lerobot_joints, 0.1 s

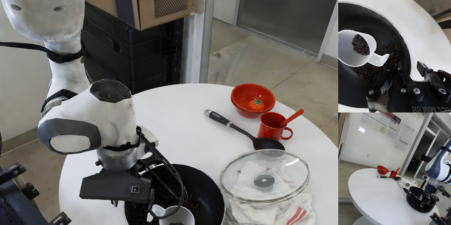R joints -17 33 4 -151 26 183 -77, 354 -122 90, -1 0 -100, -61 79 1, 43. Camera 105 -497 737, 57 52 -63, 67 -74 0
{"j1.pos": -16.9, "j2.pos": 32.7, "j3.pos": 3.6, "j4.pos": -150.9, "j5.pos": 26.3, "j6.pos": 183.3, "j7.pos": -77.0, "grip.pos": 49}

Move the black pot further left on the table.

{"j1.pos": -17.5, "j2.pos": 33.0, "j3.pos": 4.4, "j4.pos": -151.3, "j5.pos": 26.4, "j6.pos": 184.9, "j7.pos": -77.5, "grip.pos": 49}
